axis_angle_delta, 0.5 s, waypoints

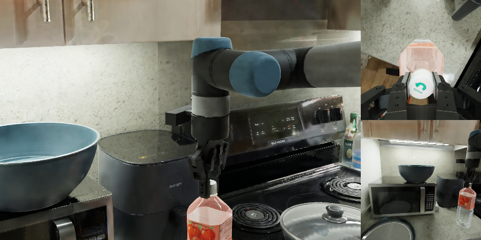R 476 -21 301, 0 0 -100, 13 -99 0, 28. Camera -36 686 648, 62 -75 -23, -77 -64 0

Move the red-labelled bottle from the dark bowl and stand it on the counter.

position: -0.1 0.0 -0.9; rotation: 0.32 0.95 0.04 0.2; gripper: 0.0
